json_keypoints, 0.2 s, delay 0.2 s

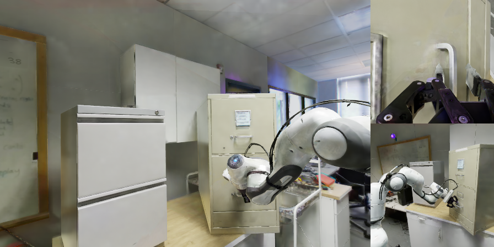R 660 -294 222, 37 -64 -67, -60 38 -70, 32. Camera 36 507 600, 83 -56 1, -56 -83 -2
{"arm": {"points": [615.1, -216.9, 302.4, 675.5, -304.2, 240.6, 644.2, -284.1, 203.8]}}

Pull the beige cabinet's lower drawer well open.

{"arm": {"points": [617.7, -218.8, 302.6, 678.2, -306.2, 241.1, 647.4, -286.3, 204.4]}}
